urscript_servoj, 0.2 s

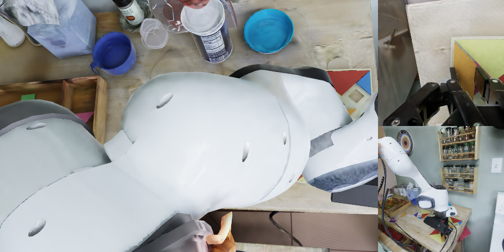R joints -5 16 -39 -143 24 153 -60, 314 -347 28, 0 0 -100, 10 100 0, 28. Camera 144 -205 856, 28 24 -93, 7 -97 -23
servoj([-0.0835, 0.2765, -0.6885, -2.4896, 0.4208, 2.6770, -1.0465])
rq_move(172)

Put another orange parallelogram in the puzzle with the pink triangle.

servoj([-0.0867, 0.2777, -0.6828, -2.4955, 0.4312, 2.6876, -1.0535])
rq_move(202)
